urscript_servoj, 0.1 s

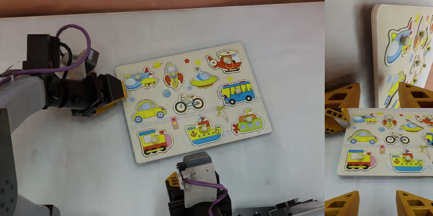R joints 103 72 37 -57 54 93, 95 -38 103, 80 15 -58, 18 -98 0, 35. L joints -3 96 42 -22 46 -20, 278 96 33, 13 -73 -67, 13 -66 74, 36. Camera -5 15 810, 31 -2 -95, -6 -100 0
servoj([1.7941, 1.2624, 0.6404, -0.9963, 0.9475, 1.6280]) # right
rq_move(159) # right
servoj([-0.0490, 1.6767, 0.7282, -0.3793, 0.8108, -0.3433]) # left
rq_move(157) # left

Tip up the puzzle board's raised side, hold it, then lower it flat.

rq_move(161) # right
servoj([-0.0868, 1.6824, 0.7171, -0.3192, 0.7914, -0.3880]) # left
rq_move(159) # left
